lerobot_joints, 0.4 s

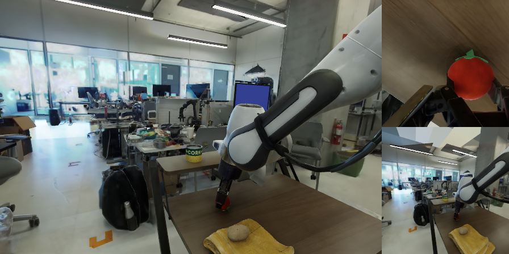R joints 14 67 0 -72 -1 153 -31, 759 197 30, 22 6 -97, -70 70 -11, 45. Camera 270 535 395, 90 -40 -18, -40 -92 3
{"j1.pos": 14.2, "j2.pos": 67.2, "j3.pos": 0.0, "j4.pos": -72.1, "j5.pos": -0.8, "j6.pos": 152.8, "j7.pos": -30.7, "grip.pos": 50}

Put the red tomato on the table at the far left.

{"j1.pos": 14.7, "j2.pos": 70.2, "j3.pos": -0.4, "j4.pos": -67.7, "j5.pos": -0.8, "j6.pos": 151.8, "j7.pos": -29.9, "grip.pos": 90}
